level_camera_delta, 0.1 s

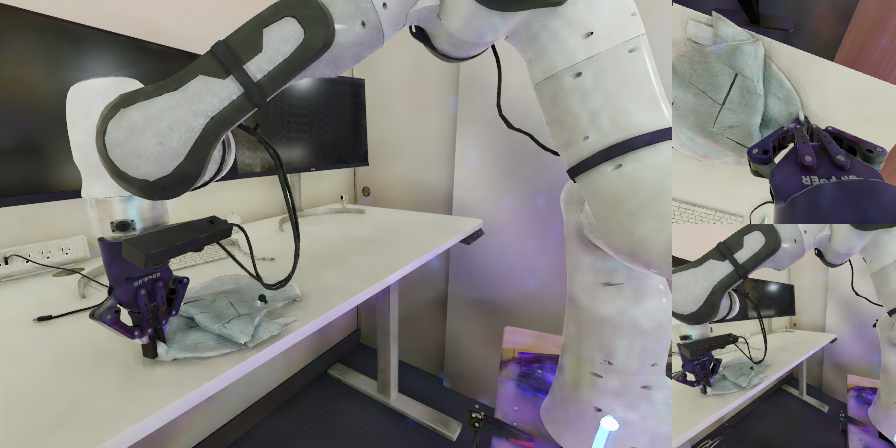R -265 265 409, 1 100 0, -40 0 -91, 10. Camera 284, -1 23 97, 100 3 0

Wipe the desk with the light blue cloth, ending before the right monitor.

R583492562500498500490
